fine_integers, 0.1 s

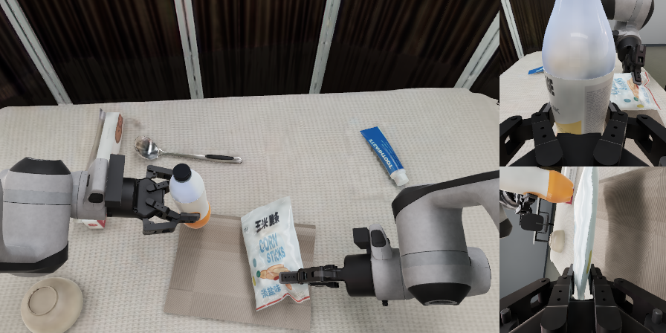R 339 -86 90, 11 92 -37, 16 -38 -91, 16. L 480 99 156, 2 -96 -28, -100 -1 -1, 55. Camera 123 5 878, 51 -3 -86, -5 -100 0
33898,-8604,8973,-19525,-829,-2167,1623,48005,9891,15578,14216,-14165,10829,5502

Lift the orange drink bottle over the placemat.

33785,-8800,9166,-19608,-841,-2182,1582,47826,10121,15969,14107,-14089,10623,3429
